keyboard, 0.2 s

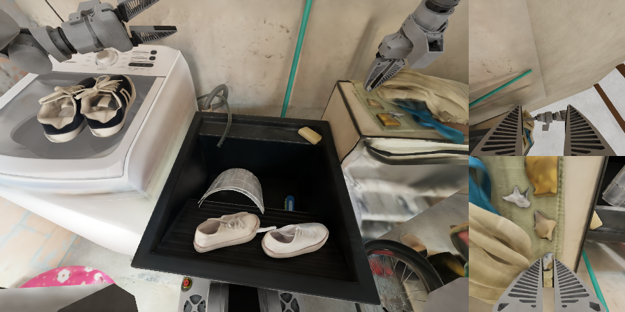R 461 345 597, 1 96 27, -100 0 3, 19. L -179 143 605, 92 -12 37, 1 -94 -35, 80. Base. Head 0 51. Camera 546, 0 77 64, 100 1 0

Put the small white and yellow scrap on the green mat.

R> a6 f5 w5 i1 j1 x3 L> z2
